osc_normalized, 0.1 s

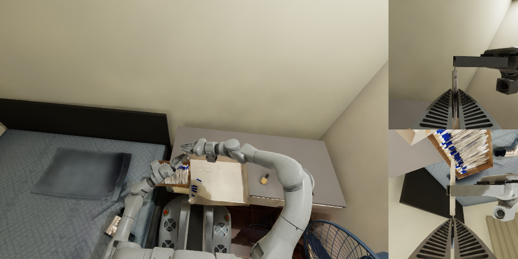R 596 114 305, 29 81 -50, -92 37 7, 1. L 580 97 242, 66 -73 20, -71 -51 49, 9. Camera -45 3 1295, 62 4 -78, 9 -100 1

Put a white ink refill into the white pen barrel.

[-0.001, 0.000, -0.005, 0.000, 0.000, 0.000, 1.00, 0.000, 0.000, 0.000, 0.000, 0.000, 0.000, 0.95]
